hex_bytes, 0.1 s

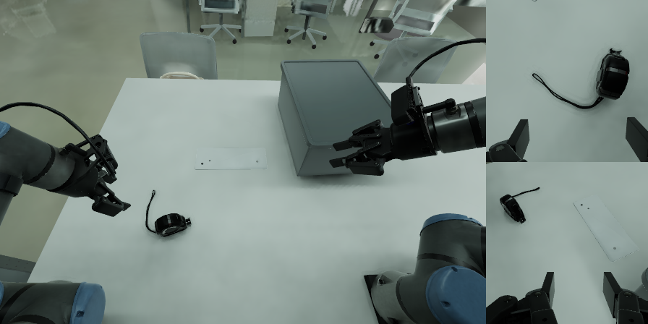R 233 379 289, -64 73 25, 39 2 92, 48. L -302 509 242, 19 96 20, 62 4 -79, 88. Camera 721, 3 82 57, 100 -4 0

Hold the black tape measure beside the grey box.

8317B886D8558157A374E8558C18E27B87D58C7000
